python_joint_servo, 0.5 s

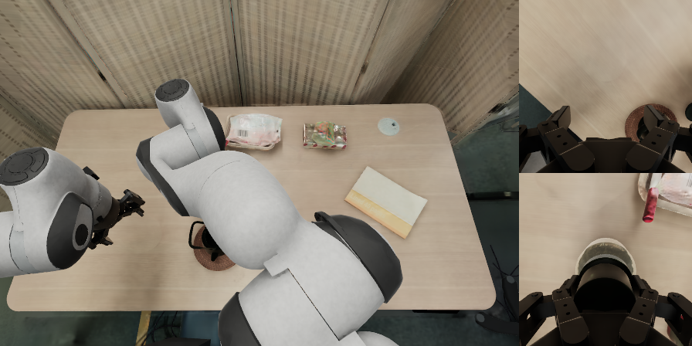R joints 47 40 -12 -87 8 126 -21, 562 178 119, 0 -1 -100, 16 -99 1, 61. L joints 7 -29 5 -160 4 131 -86, 340 328 212, -1 0 -100, 78 -63 -1, 85. Camera 177 -23 901, 42 5 -91, 5 -100 -3
right.servo_j([0.818, 0.696, -0.205, -1.522, 0.147, 2.193, -0.373])
right.gripper.move(0.061)
left.servo_j([0.128, -0.502, 0.095, -2.796, 0.067, 2.292, -1.504])
left.gripper.move(0.085)

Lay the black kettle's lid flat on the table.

right.servo_j([0.813, 0.720, -0.194, -1.523, 0.157, 2.221, -0.377])
right.gripper.move(0.021)
left.servo_j([0.128, -0.501, 0.095, -2.796, 0.067, 2.292, -1.504])
